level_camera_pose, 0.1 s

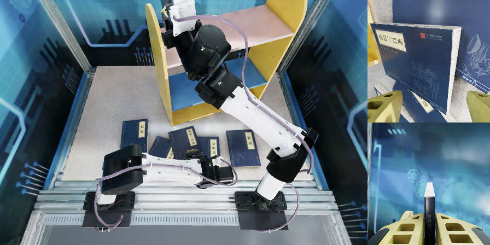R -33 275 495, -35 -30 89, 94 -14 32, 8. L 35 776 260, -12 79 60, 20 61 -77, 60. Camera 849, 0 86 50, 100 1 0
R492569374465470589594486532008 L509694315488579560520561423060

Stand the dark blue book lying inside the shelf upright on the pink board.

R492566373465464587594490533000 L507694315486579559519561423060
